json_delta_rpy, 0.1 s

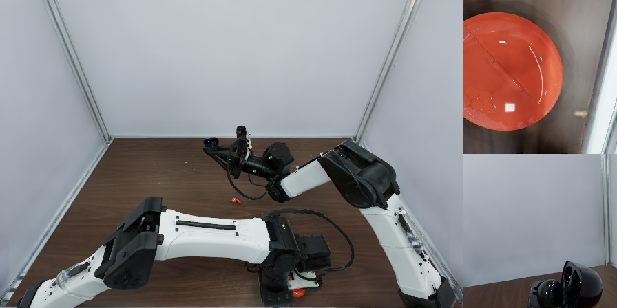R 389 54 201, 16 95 25, 99 -15 -9, 20. L 70 -96 13, 0 -5 -100, -100 -6 0, 25. Camera -169 2 654, 77 0 -63, 0 -100 0

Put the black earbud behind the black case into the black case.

{"right": {"grip": 0.08}, "left": {"grip": 0.20}}
